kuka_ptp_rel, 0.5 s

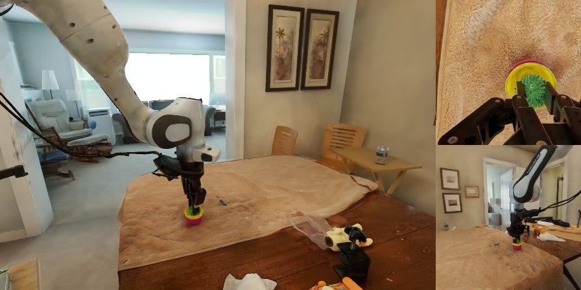R joints 14 18 -8 -129 4 147 14, 539 54 64, 0 0 -100, 17 98 0, 27. Camera 202 -455 441, 63 73 -27, 75 -66 -1

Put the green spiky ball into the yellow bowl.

PTP_REL {A1 0.00, A2 0.00, A3 -0.02, A4 0.00, A5 0.30, A6 0.00, A7 -0.14}
GRIP(48.3)
